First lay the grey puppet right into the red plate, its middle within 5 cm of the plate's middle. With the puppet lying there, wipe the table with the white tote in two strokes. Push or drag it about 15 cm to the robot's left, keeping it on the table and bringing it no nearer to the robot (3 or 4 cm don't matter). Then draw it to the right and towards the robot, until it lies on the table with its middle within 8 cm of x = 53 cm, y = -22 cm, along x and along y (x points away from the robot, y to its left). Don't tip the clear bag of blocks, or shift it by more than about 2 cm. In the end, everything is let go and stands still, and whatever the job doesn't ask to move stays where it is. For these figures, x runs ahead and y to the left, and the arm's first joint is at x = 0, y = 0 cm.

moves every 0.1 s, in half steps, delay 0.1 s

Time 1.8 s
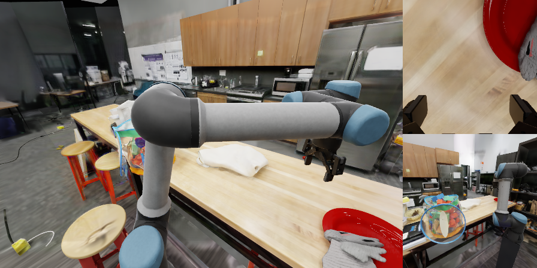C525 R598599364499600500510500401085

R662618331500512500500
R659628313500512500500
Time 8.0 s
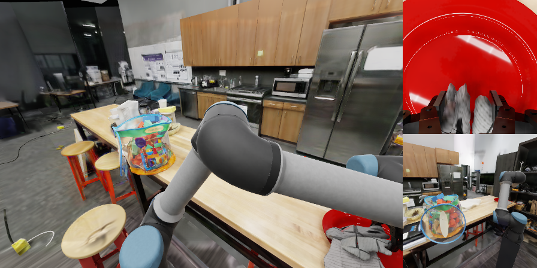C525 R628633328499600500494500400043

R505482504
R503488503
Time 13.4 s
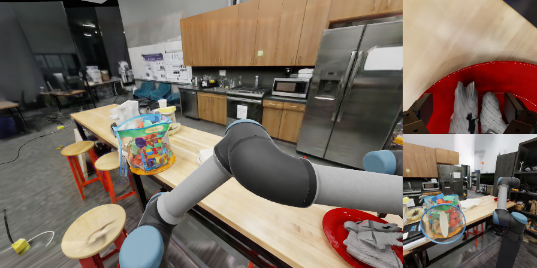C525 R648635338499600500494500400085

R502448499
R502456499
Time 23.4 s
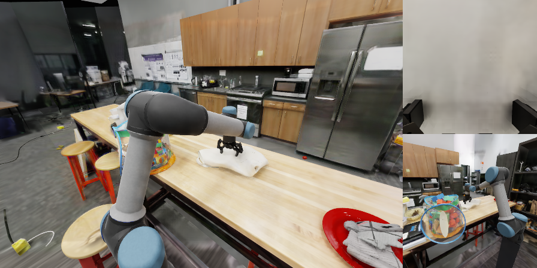C525 R534640461501600500587500451085

R463518520
R460514524
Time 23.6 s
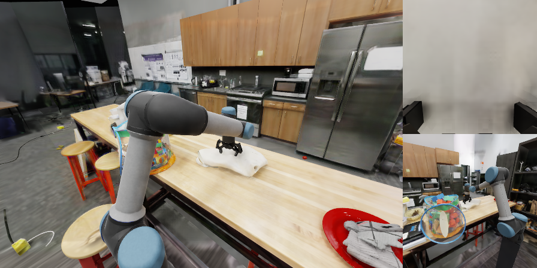C525 R532641462501600500587500451085

R457514525
R457512527
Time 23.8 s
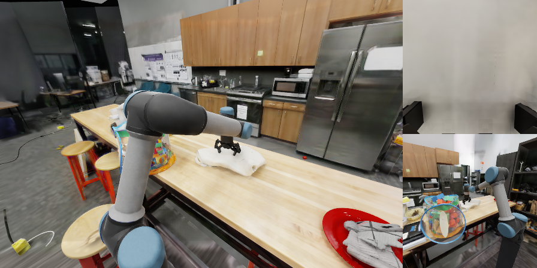C525 R530641463501600500587500451085

R457510527
R456510529
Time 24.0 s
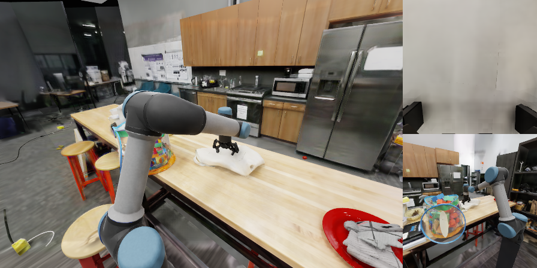C525 R527641465501600500587500451085

R464508523
R464508523
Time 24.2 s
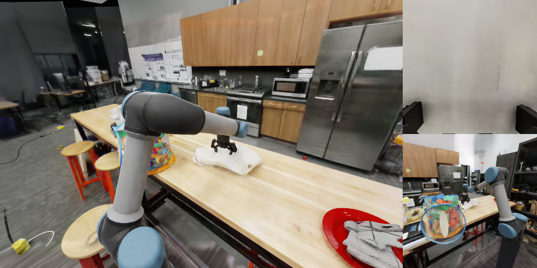C525 R524641467501600500587500451085

R464508523
R461508526
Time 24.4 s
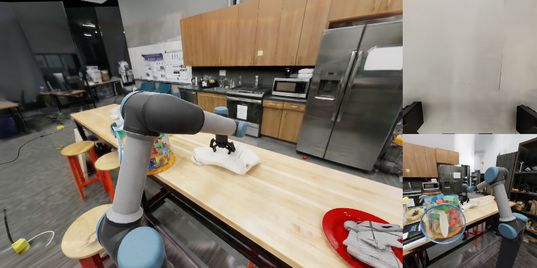C525 R523641468501600500587500451085

R459508527
R459508527
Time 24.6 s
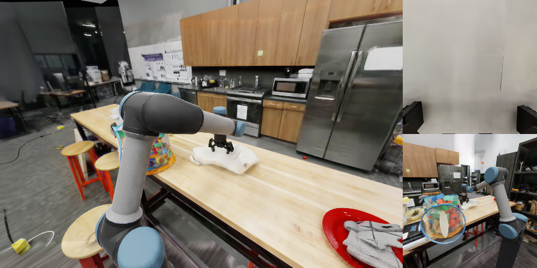C525 R521641469501600500587500451085

R458508529
R456508529
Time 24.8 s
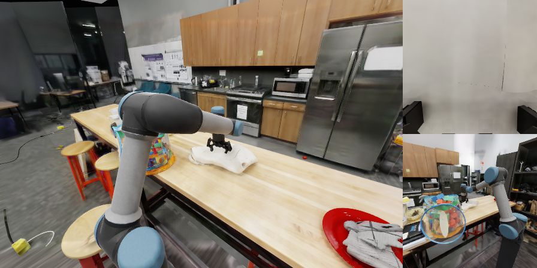C525 R518641471501600500587500451085

R456508529
R464508523
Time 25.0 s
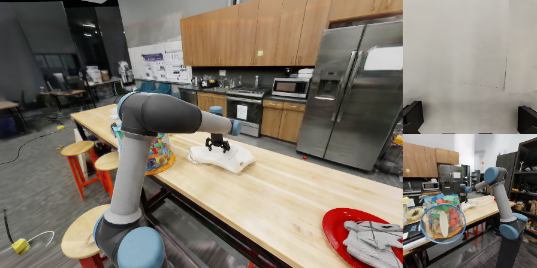C525 R515641473501600500587500451085

R466508523
R464508523
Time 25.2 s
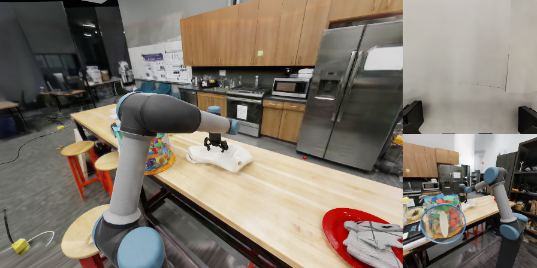C525 R514641474501600500587500451085

R462508524
R459508527
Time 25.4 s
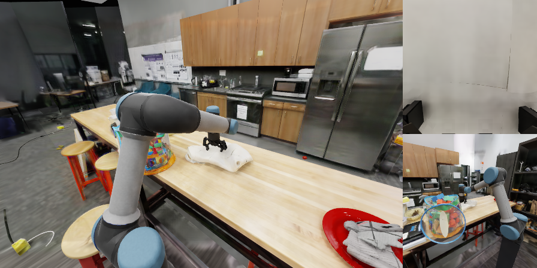C525 R512641475501600500587500451085

R459508527
R458508529
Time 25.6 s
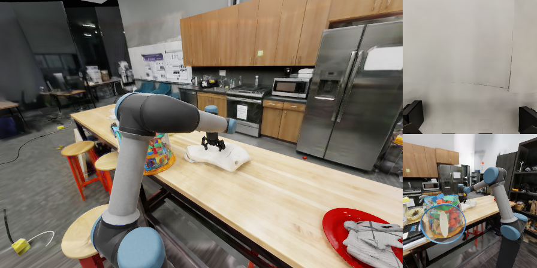C525 R509641476501600500587500451085

R456508529
R456508529
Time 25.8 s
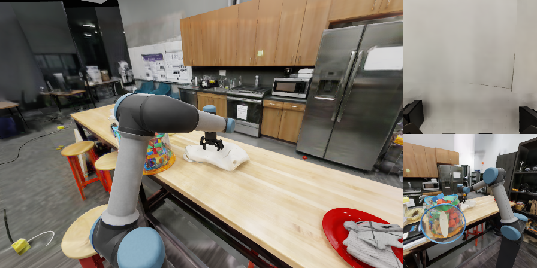C525 R507641478500600500587500451085

R464508523
R464508523
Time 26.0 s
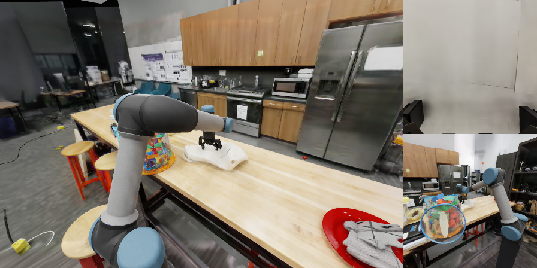C525 R504641480500600500587500451085

R464508523
R464508525
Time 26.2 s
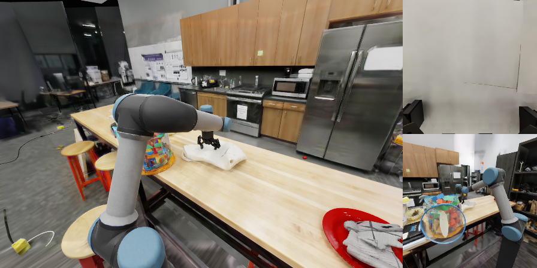C525 R502641481500600500587500451085

R469508520
R477508514
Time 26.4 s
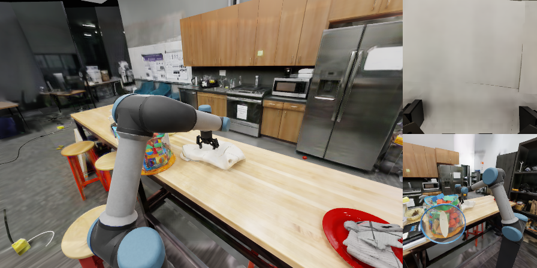C525 R500641482500600500587500451085

R494510500
R506510487
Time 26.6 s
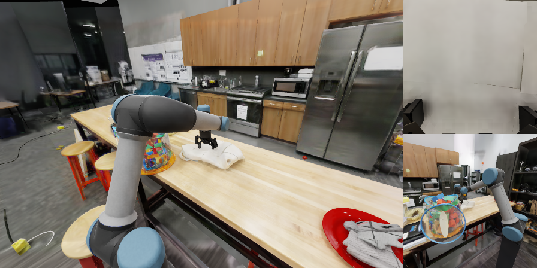C525 R499641483500600500587500451085

R517510476
R524508467
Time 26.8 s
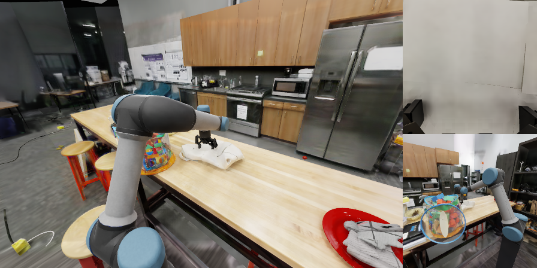C525 R499641483500600500587500451085

R528506462
R531506459
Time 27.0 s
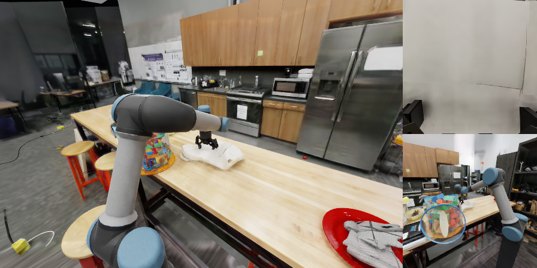C525 R500642481500600500587500451085

R533504458
R533504458
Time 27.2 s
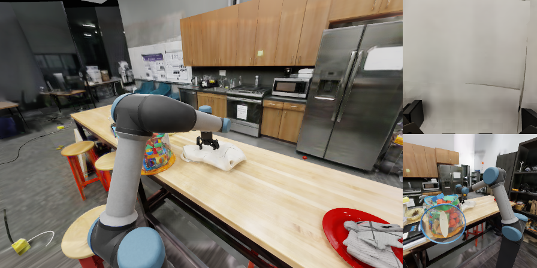C525 R502642479500600500587500451085

R527504466
R527504466
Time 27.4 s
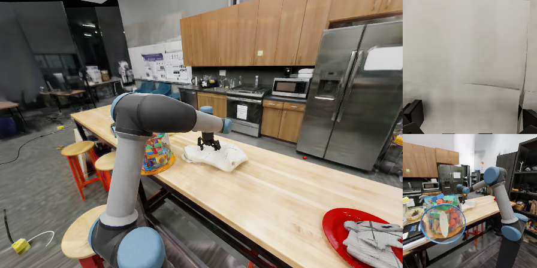C525 R503642477500600500587500451085

R529502467
R530502463
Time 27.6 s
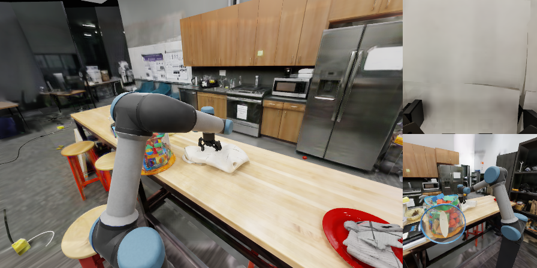C525 R505642475500600500587500451085

R533502460
R533502458
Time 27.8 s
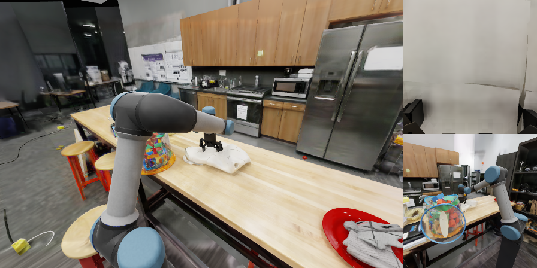C525 R506642473500600500587500451085

R533504458
R533504458
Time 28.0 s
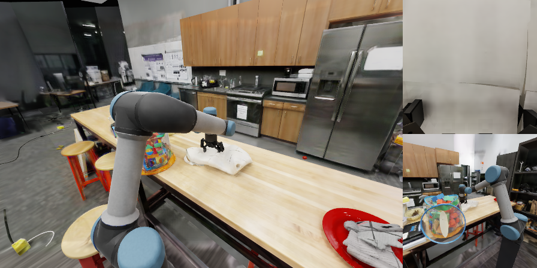C525 R508642471500600500587500451085

R535504458
R529502467
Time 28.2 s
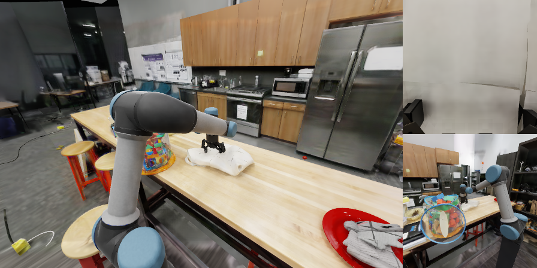C525 R510642468500600500587500451085

R529502467
R529502465
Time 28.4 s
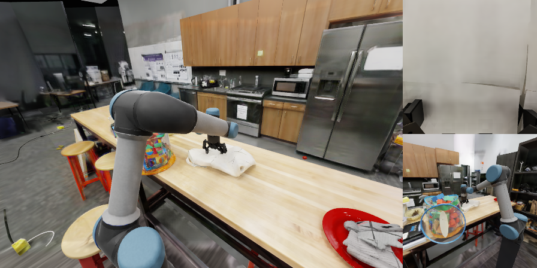C525 R512642466500600500587500451085

R530502463
R531502459
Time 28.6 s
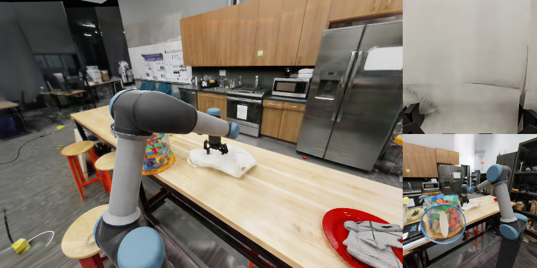C525 R513642464500600500587500451085

R533502458
R533502458
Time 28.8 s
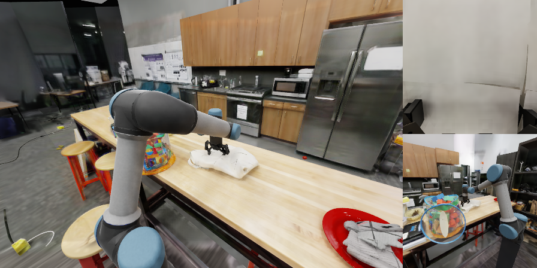C525 R515642462500600500587500451085

R533502458
R533504458
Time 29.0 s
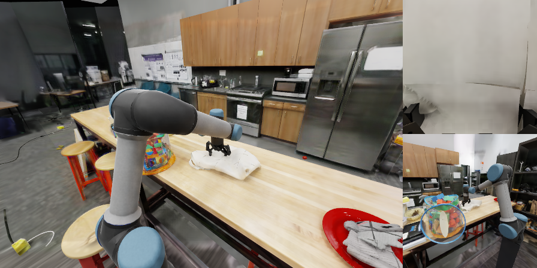C525 R517642459500600500587500451085

R527504466
R527502466
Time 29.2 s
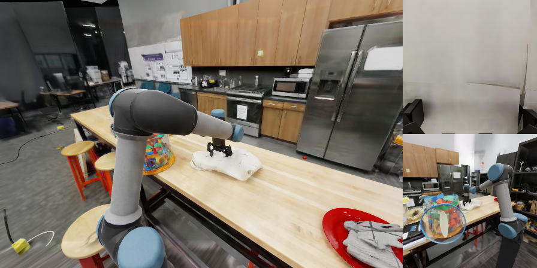C525 R519642457500600500587500451085

R529502465
R530502463
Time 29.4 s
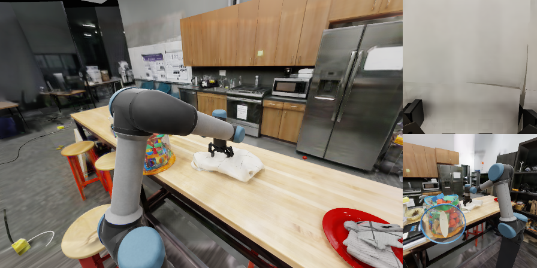C525 R520642456500600500587500451085

R533502460
R533502458
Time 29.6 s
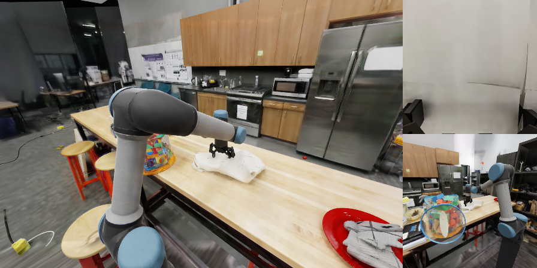C525 R521642454500600500587500451085

R533502458
R533502458
